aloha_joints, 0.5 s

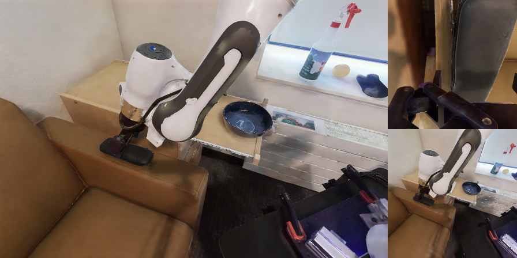R joints 14 56 25 -102 -43 170 16, 516 478 13, 14 35 -93, -77 63 12, 85. Camera 83 430 492, 65 -28 -71, -34 -94 5
[0.238, 0.979, 0.434, -1.779, -0.759, 2.969, 0.274, 1.00]

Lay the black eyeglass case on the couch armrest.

[0.050, 0.746, 0.595, -2.004, -0.730, 2.885, 0.245, 1.00]
